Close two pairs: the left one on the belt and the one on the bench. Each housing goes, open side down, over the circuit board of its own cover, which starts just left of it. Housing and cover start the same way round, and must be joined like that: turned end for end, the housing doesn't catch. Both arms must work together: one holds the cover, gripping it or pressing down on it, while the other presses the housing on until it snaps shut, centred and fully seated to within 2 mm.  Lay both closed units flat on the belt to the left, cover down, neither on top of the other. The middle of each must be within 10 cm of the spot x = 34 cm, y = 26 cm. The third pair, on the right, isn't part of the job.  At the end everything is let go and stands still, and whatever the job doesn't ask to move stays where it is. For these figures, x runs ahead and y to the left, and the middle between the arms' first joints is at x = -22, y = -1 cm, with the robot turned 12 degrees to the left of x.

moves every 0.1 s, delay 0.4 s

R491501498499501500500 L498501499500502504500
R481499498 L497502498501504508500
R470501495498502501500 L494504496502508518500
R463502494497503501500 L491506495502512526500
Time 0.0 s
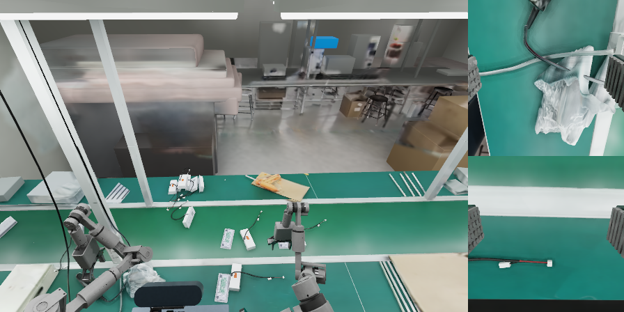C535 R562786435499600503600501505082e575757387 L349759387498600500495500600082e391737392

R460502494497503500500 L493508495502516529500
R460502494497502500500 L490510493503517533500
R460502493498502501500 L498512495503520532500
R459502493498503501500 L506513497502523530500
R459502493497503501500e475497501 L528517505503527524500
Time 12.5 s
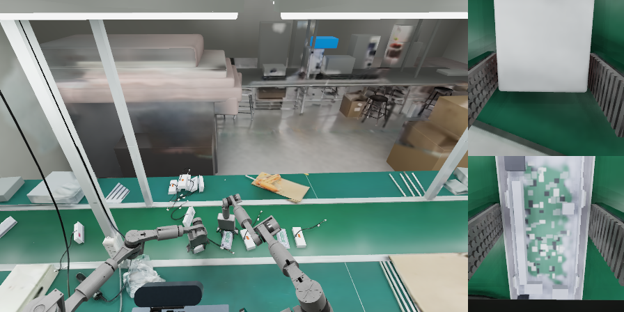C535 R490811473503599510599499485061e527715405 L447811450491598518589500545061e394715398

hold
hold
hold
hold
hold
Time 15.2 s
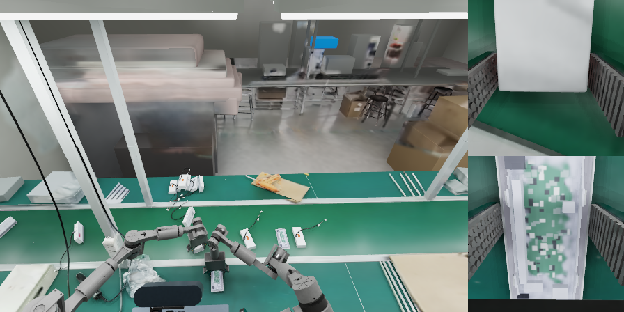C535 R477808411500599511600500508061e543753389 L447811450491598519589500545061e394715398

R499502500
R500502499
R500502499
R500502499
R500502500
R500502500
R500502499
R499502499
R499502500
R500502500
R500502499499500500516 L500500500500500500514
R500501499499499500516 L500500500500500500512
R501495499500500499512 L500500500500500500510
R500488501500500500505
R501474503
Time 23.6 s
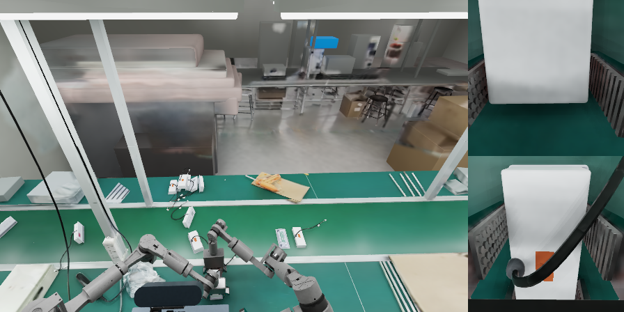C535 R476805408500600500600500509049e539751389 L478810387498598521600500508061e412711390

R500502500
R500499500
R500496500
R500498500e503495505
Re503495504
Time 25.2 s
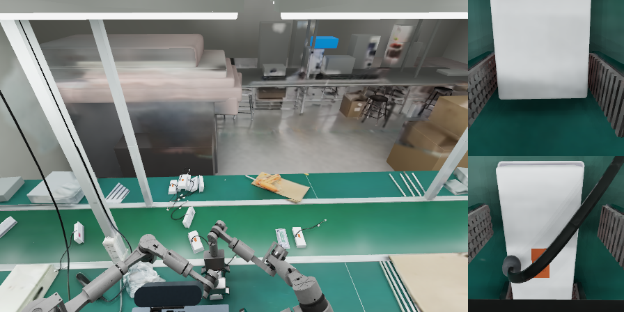C535 R477805408501600500600499509073e542749391 L478810387498598521600500508061e412711390

R556491508 L493471510499498499490
R552491507 L486463519500496499490
R537494505 L474477536500494500490
R523497503 L464493547500493500490
R510498501 L459499551500491500490
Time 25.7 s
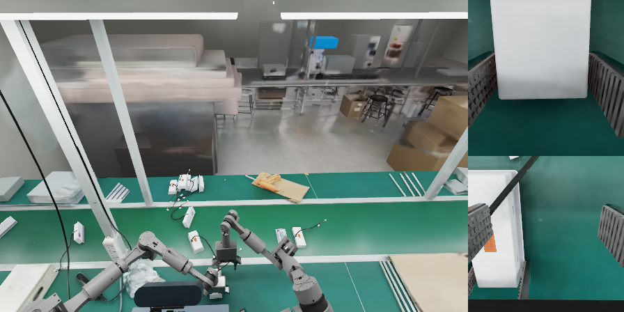C535 R493790410500600500600500509073e552746396 L477805387498598520600500509061e411707392

R503499501 L459500551499491500490e454511516
L458500551500491499490e455514512
L459501548499491499490
L459500549499492500490
L460500550500491500490
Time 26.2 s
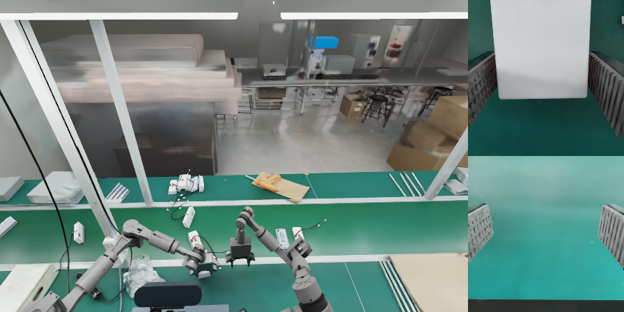C535 R508788413500600501600500508073e565745397 L459796409495598521598500520061e393701401

L460500550500491499490e470512502
L461501549500492499490e473515500
L473515534499493499490
L483525522500495500490
Re503495503 L493529509
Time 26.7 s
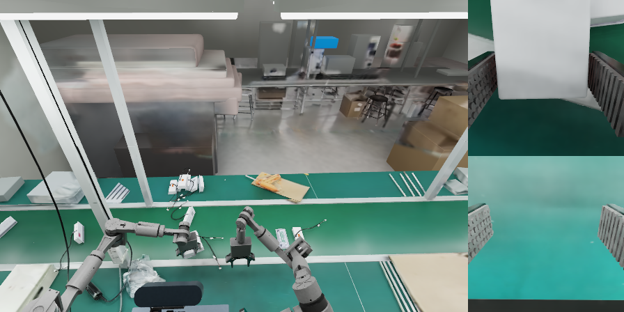C535 R508788413500600501600500509073e565745397 L438796433493598520594500533061e374704404

Re504495503 L499530501
L502522498e501518495
L501513499e500514496
L503506499
L502501499
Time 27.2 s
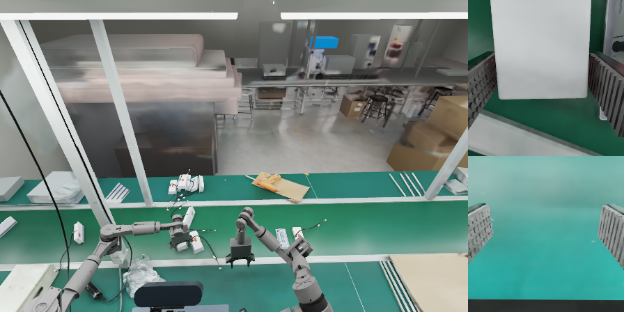C535 R507788412500600500600500509073e566745397 L424806450491598519591500542061e367713403

hold
L502500500
L502500500
L502500500
L502500500
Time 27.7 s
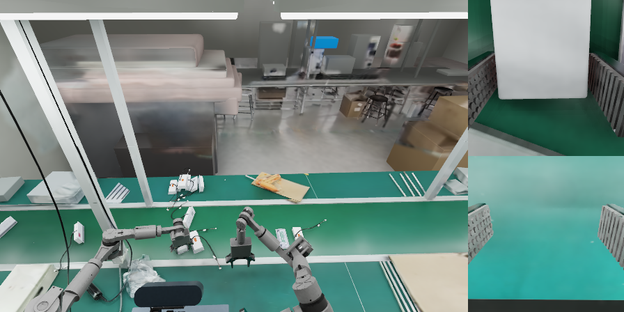C535 R508788413500600501600500509073e566745398 L424811450490598519591501542061e367718402

L502500500
L502500500
L502500500
L502500500
L502500500
L502500500
L502499500500500499514
L502499500500500499512
L502494500500500499509
L502488500
L503476500
L505465500
L515467499
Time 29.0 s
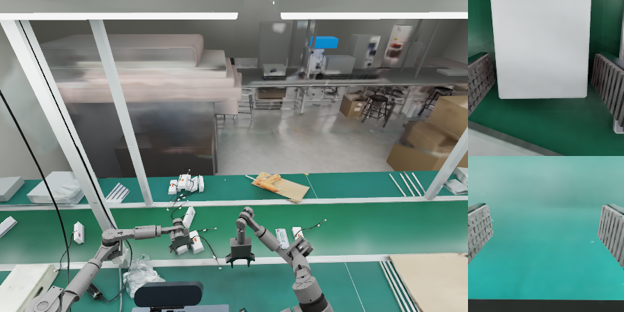C535 R508788413500600501600500509073e566744398 L424811449491598519591500542070e367718402

L525472496e520493500
L522482496e519498499
L516491497
L508495499
L503498500
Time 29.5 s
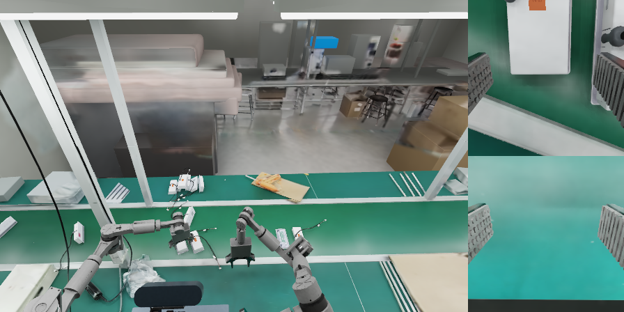C535 R508788413500600501600500509073e566744398 L427798448491598519591501542070e368712403

hold
hold
hold
hold
hold
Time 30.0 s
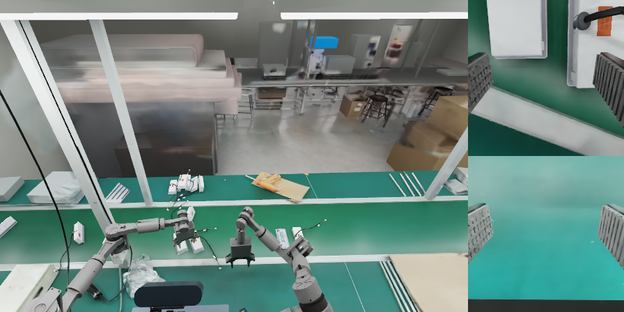C535 R508788413500600501600500509073e566744398 L432794448491598519591500542070e373711403

hold
hold
hold
hold
hold
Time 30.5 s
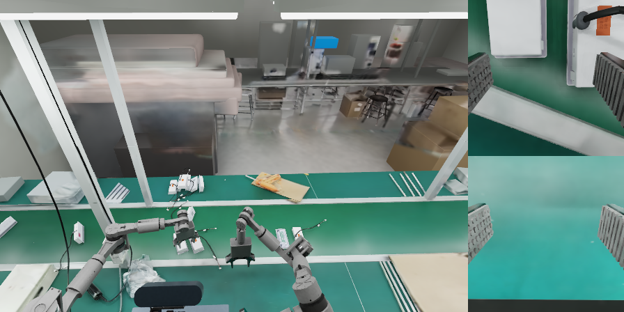C535 R508788413500600501600500509073e566744398 L432794448491598519591500542070e373711403

hold
hold
hold
hold
hold
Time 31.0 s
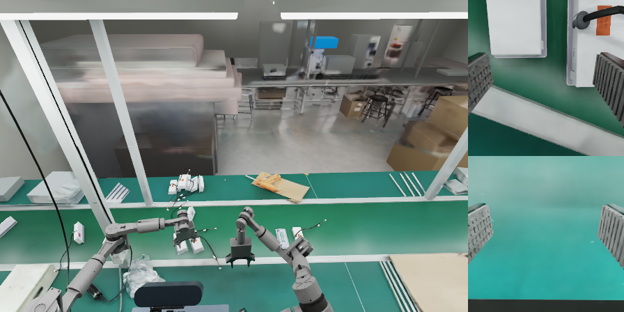C535 R508788413500600501600500509073e566744398 L432794448491598519591500542070e373711403

done
